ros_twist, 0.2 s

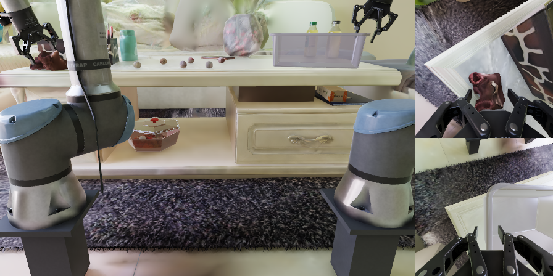R 532 -541 98, 8 24 -97, 31 92 25, 53. L 527 578 35, 28 -19 -94, 77 -54 34, 88. Camera -559 3 121, 94 0 -34, 0 -100 -1

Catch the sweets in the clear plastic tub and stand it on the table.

right_twist: {linear: {x: 0.002, y: 0.005, z: -0.017}, angular: {x: 0.00, y: 0.00, z: 0.00}}
right_gripper: {position: 0.052}
left_twist: {linear: {x: 0.003, y: -0.003, z: -0.008}, angular: {x: 0.00, y: 0.00, z: 0.00}}
left_gripper: {position: 0.088}
